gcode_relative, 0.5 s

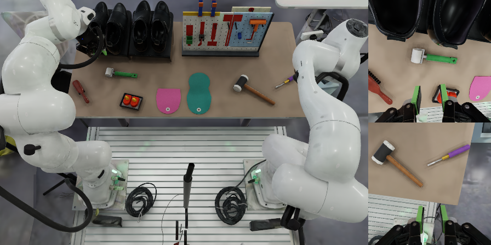R 332 -475 253, 17 3 -99, 17 -99 0, 25. L 495 389 182, 0 -24 -97, 20 -95 24, 30. Camera -262 12 1175, 39 0 -92, 0 -100 0

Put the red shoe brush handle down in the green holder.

T1 G91 G1 X0.0 Y0.0 Z0.0 A0.0 B0.0 C0.0 S24.2
T2 G91 G1 X-19.2 Y50.3 Z-30.4 A0.8 B9.3 C5.5 S30.2
